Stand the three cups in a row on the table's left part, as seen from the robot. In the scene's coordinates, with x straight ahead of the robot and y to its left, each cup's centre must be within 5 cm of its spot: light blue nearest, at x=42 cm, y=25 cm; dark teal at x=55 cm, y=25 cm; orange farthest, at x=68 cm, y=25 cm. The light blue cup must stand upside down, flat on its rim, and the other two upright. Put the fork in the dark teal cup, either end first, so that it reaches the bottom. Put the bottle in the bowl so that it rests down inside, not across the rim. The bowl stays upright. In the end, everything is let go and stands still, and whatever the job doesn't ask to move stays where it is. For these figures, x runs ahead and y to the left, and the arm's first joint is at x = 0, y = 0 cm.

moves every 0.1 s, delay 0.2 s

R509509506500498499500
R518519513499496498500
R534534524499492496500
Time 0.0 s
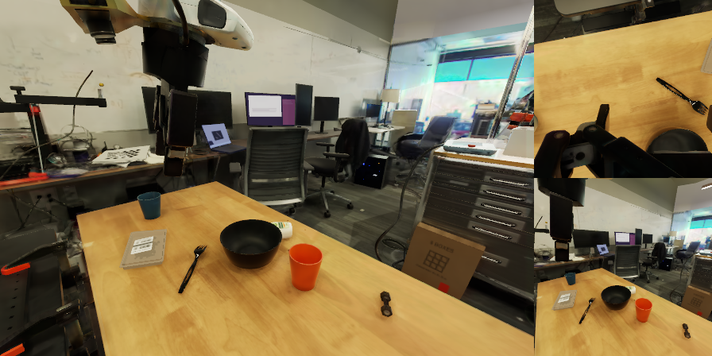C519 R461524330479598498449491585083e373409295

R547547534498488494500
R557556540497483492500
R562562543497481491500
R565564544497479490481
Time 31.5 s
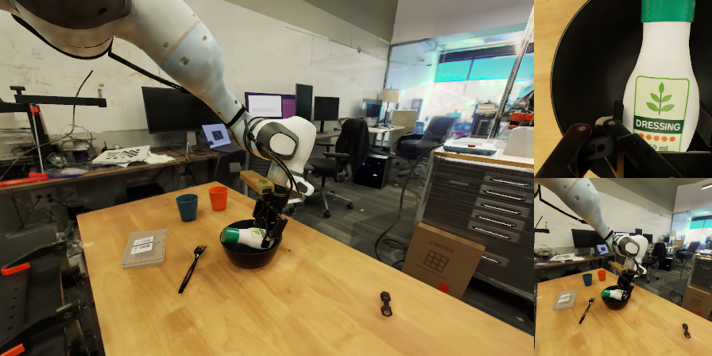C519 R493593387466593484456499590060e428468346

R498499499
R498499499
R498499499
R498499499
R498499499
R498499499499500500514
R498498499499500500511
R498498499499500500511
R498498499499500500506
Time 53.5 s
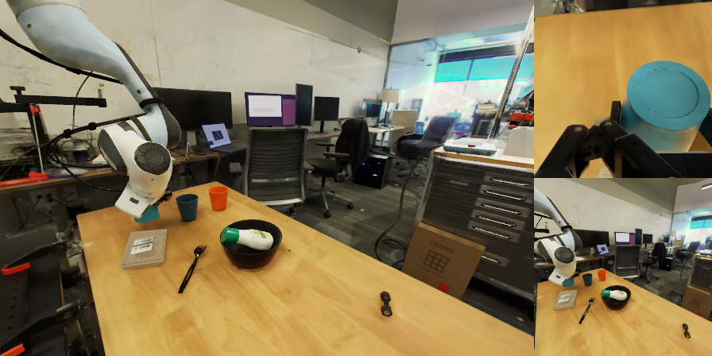C519 R396584422452562562581503559065e376437359

R504507507505500500490
R502500507505500500490
R501496507504500500490
R500496505504500499490
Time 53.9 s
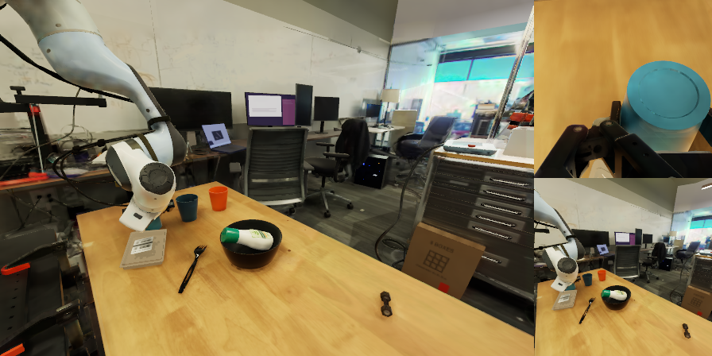C519 R397592422452560563581503559065e380444364

R500496504503500499490
R500495503503501499490
R500495503503501499490
R500495502503500499490
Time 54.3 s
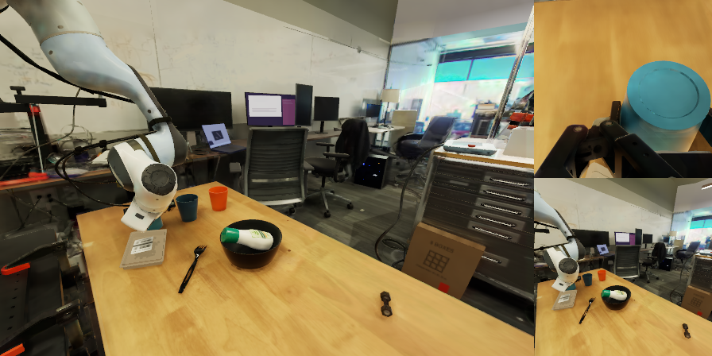C519 R397592423451560564581502559065e380445364

R499496501
R499496500
R499496499
R500497498
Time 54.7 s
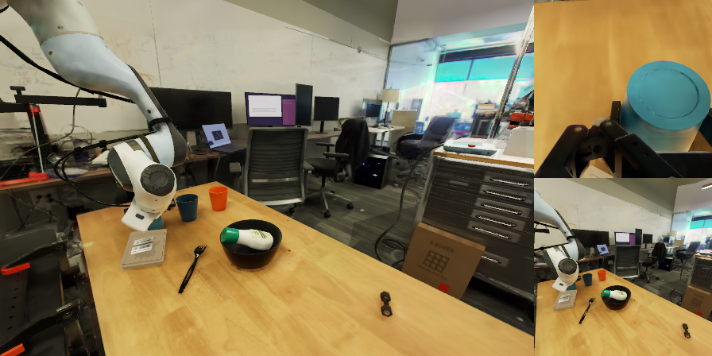C519 R397591423452559565581500559065e380445365

R500497498
R500497498
R500497499
R500497499
R500497499
R500497500
R500497500
R500498500
hold
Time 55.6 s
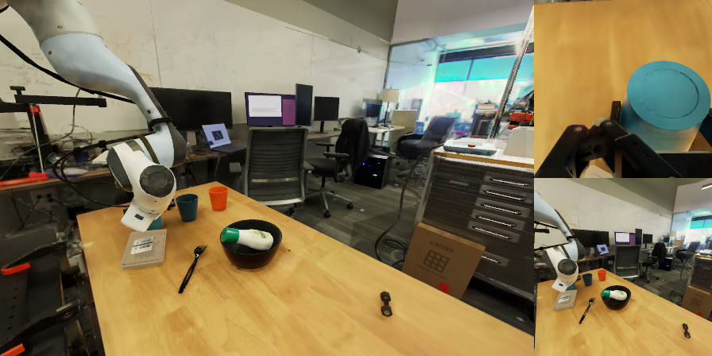C519 R397591423452559565581500559065e380445364

hold
hold
hold
R500500500500500500519
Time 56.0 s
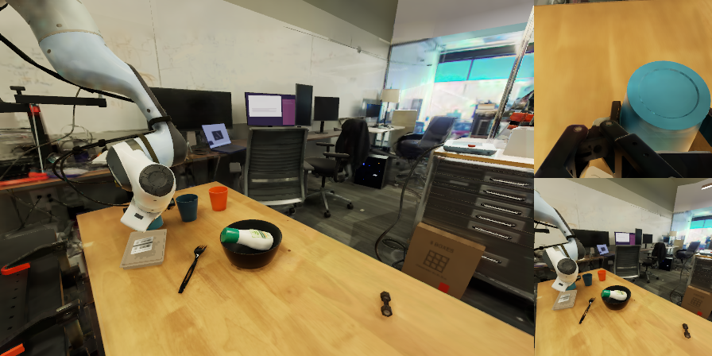C519 R397590423452558566581500559065e380444364

R500500500500500500519
R500499500500500500519
R500499500500500500513
R504488495500500500505
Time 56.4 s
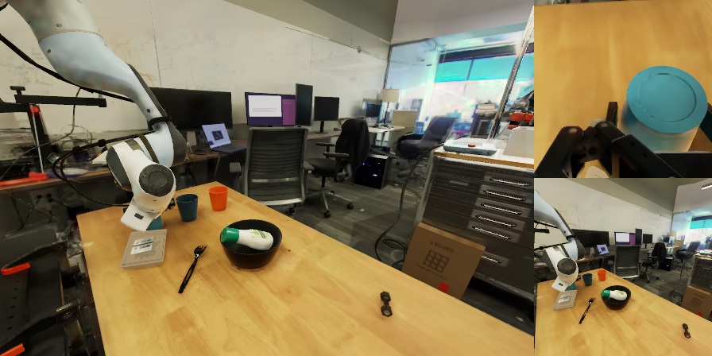C519 R397590423452558566581500559074e380444364

R507477490
R512463483499493500500
R514452477498485499500
R520458475496473498500
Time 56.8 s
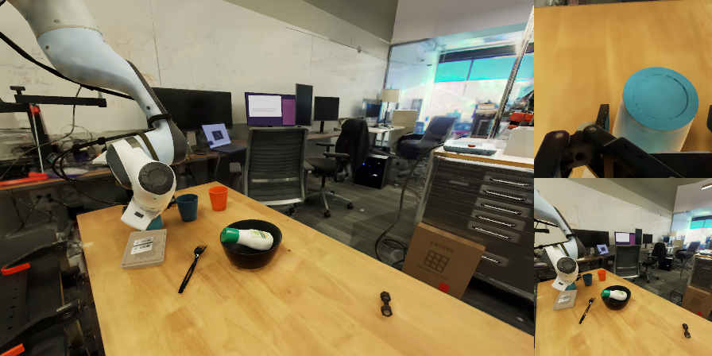C519 R399588422452558566581499559084e380442362

R526468476495465498500
R530487479494458496500
R535505483493455495500
R536518485492452493500e524544527
